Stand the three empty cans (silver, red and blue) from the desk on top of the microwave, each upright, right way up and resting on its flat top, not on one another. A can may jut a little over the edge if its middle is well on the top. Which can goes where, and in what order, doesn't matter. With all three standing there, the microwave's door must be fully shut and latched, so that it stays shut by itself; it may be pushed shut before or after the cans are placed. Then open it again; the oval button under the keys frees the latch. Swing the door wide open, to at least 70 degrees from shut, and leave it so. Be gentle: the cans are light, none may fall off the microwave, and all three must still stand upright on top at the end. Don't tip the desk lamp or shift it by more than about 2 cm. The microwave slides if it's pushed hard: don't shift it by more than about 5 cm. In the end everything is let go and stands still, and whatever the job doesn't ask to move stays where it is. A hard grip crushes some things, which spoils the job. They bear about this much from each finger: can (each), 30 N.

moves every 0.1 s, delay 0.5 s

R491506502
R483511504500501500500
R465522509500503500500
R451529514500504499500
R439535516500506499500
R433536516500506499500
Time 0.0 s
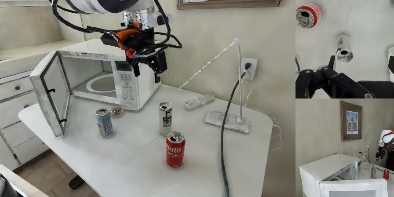C529 R492555381507599511424498565088e411442294

R432536515499507498500
R433536514499507498500
R434536514499507498500
R434536514500507498500
R441536514500506499500
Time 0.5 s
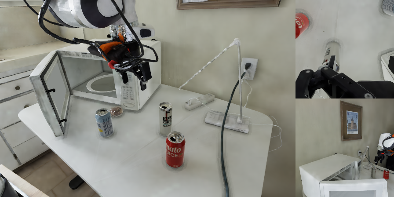C529 R475565386506599510427498568088e410442296

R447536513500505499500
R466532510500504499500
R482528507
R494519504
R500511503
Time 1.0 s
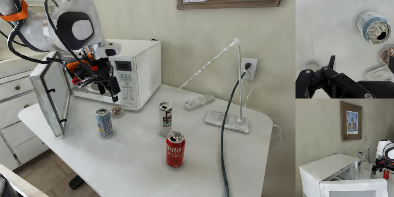C529 R449579392508599508432499573088e408442301

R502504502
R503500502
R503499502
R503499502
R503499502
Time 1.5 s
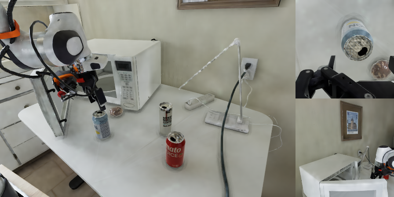C529 R439588394508599507434500575088e410443308

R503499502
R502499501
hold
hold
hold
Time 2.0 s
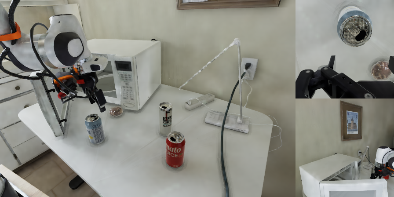C529 R439588394509599508434500576088e411443309

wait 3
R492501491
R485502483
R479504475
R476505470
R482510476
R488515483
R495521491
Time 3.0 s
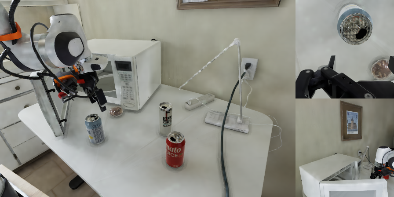C529 R439589393509599507435500576088e411443309

R499526495
R501530498
R501531500
R501528502
R501525504
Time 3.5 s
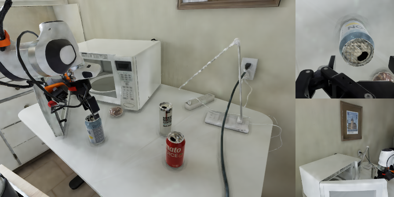C529 R434593387510599507434501575088e411443309

R502519504
R502515504
R502509503500500501476
R501505503500500501476
R500502502500500500480
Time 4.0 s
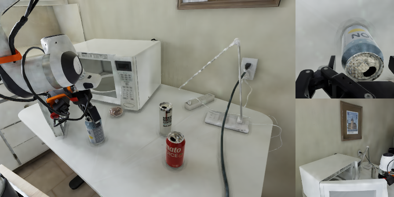C529 R434603386510599508434501575088e417446317

R500501501501500500489
hold
hold
hold
R498501499
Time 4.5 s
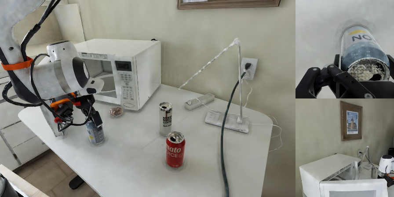C529 R434606387509599507435500576066e421448322

R498501499
R498501499
R498501499
R498496499
R498491499
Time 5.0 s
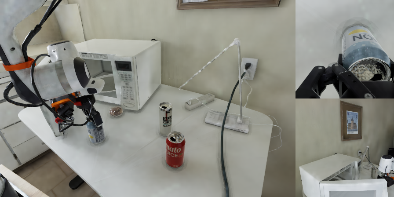C529 R435606387509599508435500576065e421448322

R499474500
R500457500499498500500
R504436501499495498500
R507421500499492497500
R506426498500491497500
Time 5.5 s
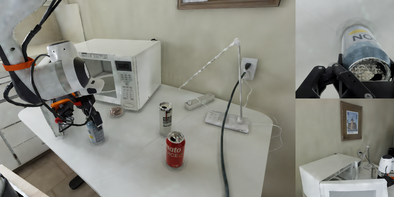C529 R434606387509599508435500576065e420447320

R502436498500492498500
R500458496500494499500
R500477494499496500500
R500489493
R500495493
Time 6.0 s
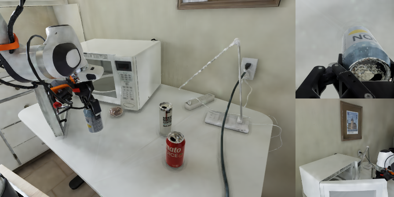C529 R435589392508599508432499574065e411444310

R499496494
R499496494
R499495495
R500495497
R500496498
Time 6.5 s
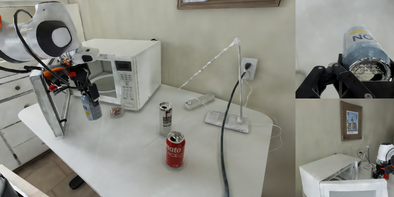C529 R435580392510599509429500571065e404442299

R500498499
hold
hold
hold
hold
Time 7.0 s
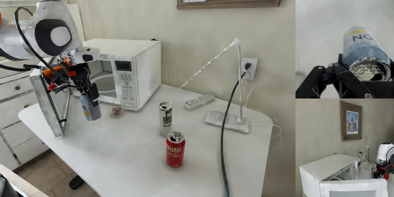C529 R435579391508599508428500570065e403442297

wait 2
R500491505
R500480509
R499460520500499500500
R497442530500496500500
R494432543501493500500
R491429552501491500500
R488434559500489500500
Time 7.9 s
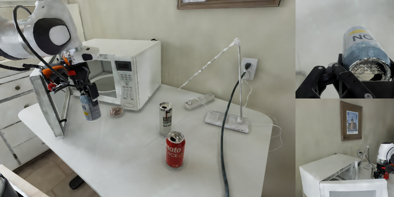C529 R435578391508599508429500570065e402442295

R486440564499488501500
R486446568498487501500
R487451573498486502500
R488455577497486501500
R490458580497486501500
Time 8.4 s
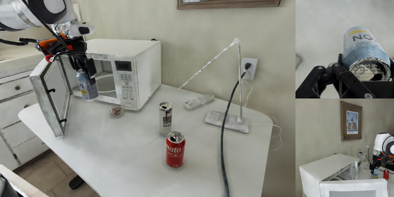C529 R432555404509599511423500564065e400442292

R492461583497486500500
R495464586497486499500
R497472590497486499500
R498478594497487499500
R501489598497489499500
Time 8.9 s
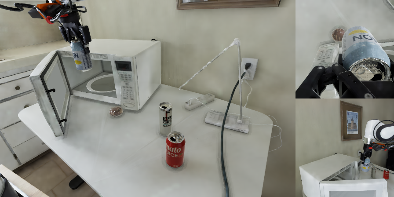C529 R423533427505599513413498549065e404443302

R503498600498490499500
R505510595498493499500
R507518589498495499500
R510525572
R512529556
